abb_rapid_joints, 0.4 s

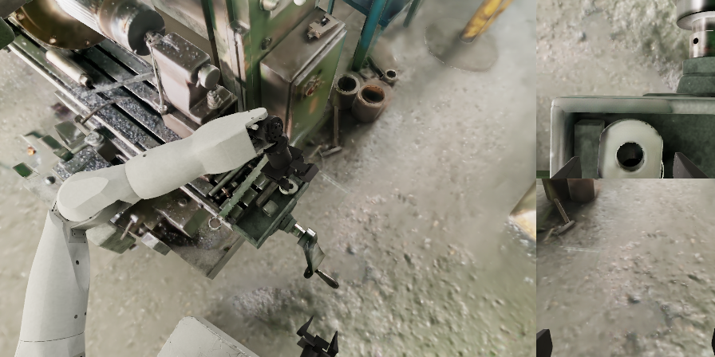R joints 31 -5 -4 126 -5 -27 -1, 441 -262 -367, 93 -3 -37, -2 -100 2, 89. L joints 102 31 -92 -69 32 32 84, 703 44 13, -6 -43 -90, -99 12 0, 49. Torso joints -520. Base. Camera 383 -70 820, 33 20 -92, 52 -86 0
T_ROB_R: MoveAbsJ [31.4,-4.6,-3.8,126.0,-4.7,-26.5,-0.7], vmax, fine, tool0;
T_ROB_R: g_MoveTo 88.9;
T_ROB_L: MoveAbsJ [102.5,31.2,-91.5,-68.9,32.3,31.7,84.4], vmax, fine, tool0;
T_ROB_L: g_MoveTo 49.5;
Set_torso [-520.0];
Set_base [0.0,0.0,0.0];

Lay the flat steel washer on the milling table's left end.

T_ROB_L: MoveAbsJ [102.1,31.2,-91.6,-69.4,32.3,31.7,83.3], vmax, fine, tool0;
T_ROB_L: g_MoveTo 56.2;
Set_base [-0.1,0.0,0.0];
